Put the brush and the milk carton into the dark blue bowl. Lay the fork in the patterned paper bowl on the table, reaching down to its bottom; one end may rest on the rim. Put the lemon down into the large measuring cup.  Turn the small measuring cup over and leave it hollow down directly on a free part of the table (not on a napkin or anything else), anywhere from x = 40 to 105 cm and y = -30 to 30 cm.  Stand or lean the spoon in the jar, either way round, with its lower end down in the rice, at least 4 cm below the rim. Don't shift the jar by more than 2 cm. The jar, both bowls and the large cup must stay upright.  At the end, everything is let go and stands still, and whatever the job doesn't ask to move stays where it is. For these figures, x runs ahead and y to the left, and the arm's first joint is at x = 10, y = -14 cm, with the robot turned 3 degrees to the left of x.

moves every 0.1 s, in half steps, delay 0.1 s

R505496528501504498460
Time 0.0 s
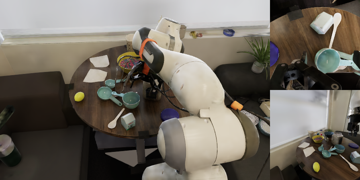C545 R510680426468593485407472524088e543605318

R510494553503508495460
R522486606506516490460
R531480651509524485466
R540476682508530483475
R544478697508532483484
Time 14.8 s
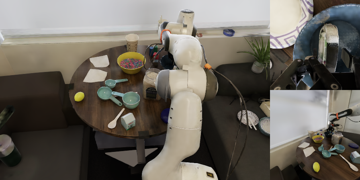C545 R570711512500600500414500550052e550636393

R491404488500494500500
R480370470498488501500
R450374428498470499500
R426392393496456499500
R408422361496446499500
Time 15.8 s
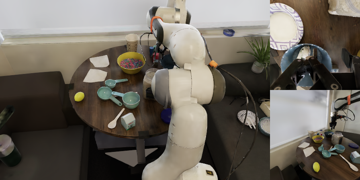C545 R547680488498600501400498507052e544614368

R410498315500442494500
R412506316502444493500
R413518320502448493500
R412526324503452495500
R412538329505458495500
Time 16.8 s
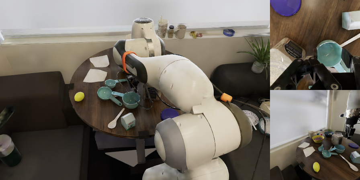C545 R509685432499600498413498451052e542605319

R426562377506484498500
R442554397506490498500
R473536435505498497500
R491524465505504497500
R502514485506506498500
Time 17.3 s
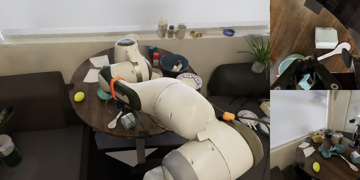C545 R495693413499600498419498441052e544607306

R504510493504506499500
R502510493504506499500
R502510493503506497500
R502508493503506497500
R503504495
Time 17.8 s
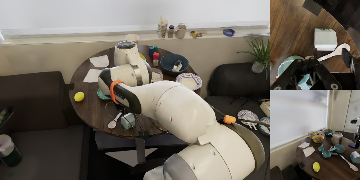C545 R495694412499600499418499442052e545608304

R503502497
R504500501
R503500503
hold
hold
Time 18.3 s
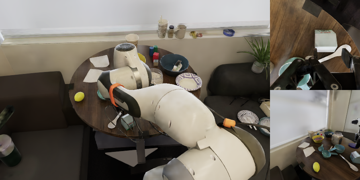C545 R496695411500600501417501444052e544608303

hold
hold
R499524502498500501520
R499548502498500501520
R499548502498500501517
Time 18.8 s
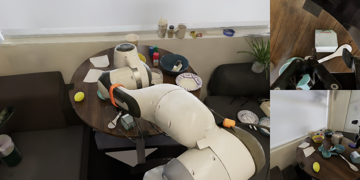C545 R496695412500600501417501444059e544608303

R498556501498500501508
R498552501
R498550501
R498544499
R496538499
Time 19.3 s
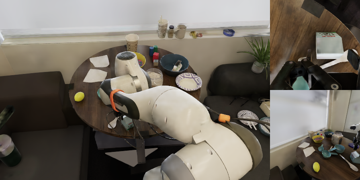C545 R496705412500600501417501444072e543607305

R496526499
R496522501
R496520501
R496522501
R496524499
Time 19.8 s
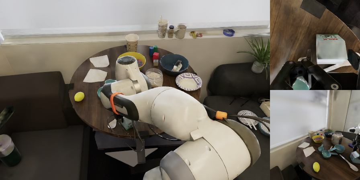C545 R496709412500600501417501444072e543607306

R496524499
R496518499
R494512500
R494506502
R494504502
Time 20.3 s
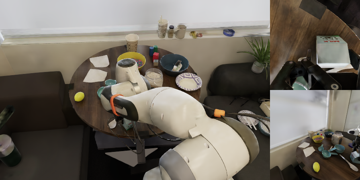C545 R496712412500600501417501444072e543607308

R496504501
R496504499
R496504501
R496502501
hold
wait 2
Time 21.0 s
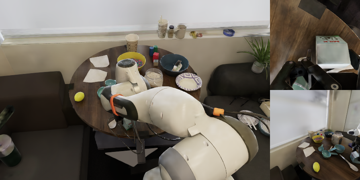C545 R496713412500600500417500444072e542606308

hold
hold
hold
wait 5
R499500498498500501460
R499500498498500501460
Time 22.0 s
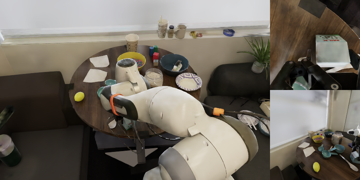C545 R496712412500600501417500444070e542606308

R499500498498500501460
R499500498498500501460
R501500498500500500460
R501500498500500500460
R501500498500500500460
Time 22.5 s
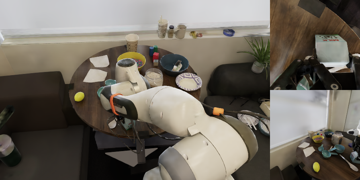C545 R496712412500600501417500444052e542606308

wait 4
R501474498
R503446497
R518400522
R533362545502498499490
R556350578
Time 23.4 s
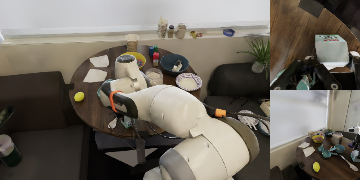C545 R496706412499600499417499444052e543607308

R576352602503494497490
R589368619503492497490
R592380631501490496490
R589398642501486496490
R588408653500482494490
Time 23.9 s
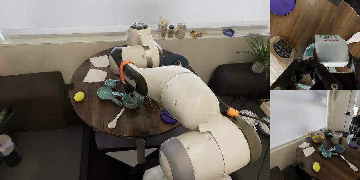C545 R508680429498600503418500442052e543606312

R588426663502476493490
R590438671502472493490
R590460677504466493490
R591474681504464493490
R593498682504464491490
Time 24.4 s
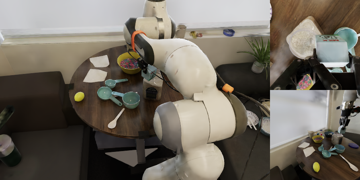C545 R523668456498600506427503431052e542604333

R595512682504468491490
R597530679506472490490
R599542679506474492490
R600552676506476492490
R600558676507480494490
